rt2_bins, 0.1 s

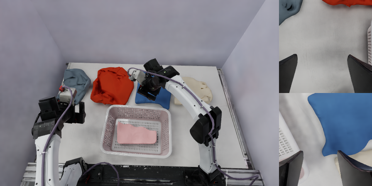R 389 -31 174, 28 33 -90, 93 -34 16, 60. L 249 342 193, 73 -8 -68, -10 -99 0, 88. Camera -89 23 926, 54 1 -84, 3 -100 1

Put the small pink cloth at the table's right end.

0 111 133 126 126 128 155 79 128 128 128 128 128 128 0
